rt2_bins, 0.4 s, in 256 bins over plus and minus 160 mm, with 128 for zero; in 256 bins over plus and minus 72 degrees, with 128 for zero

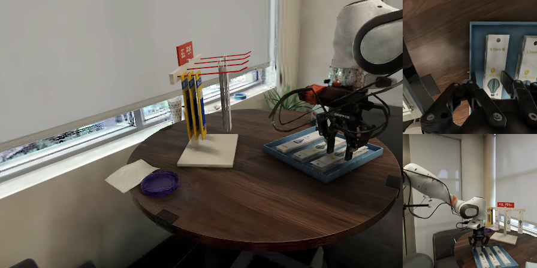R 496 -31 42, -1 4 -100, 96 -27 -2, 47. Camera 302 626 386, 67 -63 -39, -71 -70 -9

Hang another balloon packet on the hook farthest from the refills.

0 128 128 127 129 128 128 119
